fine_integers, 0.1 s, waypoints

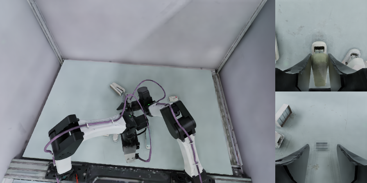R 334 93 45, -25 95 -20, 97 26 1, 50. L 179 13 48, -18 -8 -98, -28 96 -3, 28. Camera -84 -28 938, 54 2 -84, 7 -100 2
33375,9289,4507,-11376,-14880,-9403,4961,17939,1315,4773,4073,-29208,870,2757

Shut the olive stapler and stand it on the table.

33370,9261,4474,-11472,-14910,-9404,5004,16517,2205,3485,3718,-28759,386,1782
